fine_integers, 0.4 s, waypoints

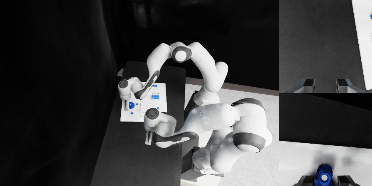R 630 -92 34, -1 -2 -100, 25 -97 1, 28. L 401 178 200, 0 0 -100, 0 -100 0, 27. Camera 400 562 1298, 10 -52 -85, -98 -18 0
63005,-9239,3390,31027,3863,-197,2830,40069,17754,20013,31396,8,-40,2690

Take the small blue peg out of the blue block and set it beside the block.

63364,-9002,2970,31170,3792,32,2937,40003,17734,19994,31427,31,15,2684
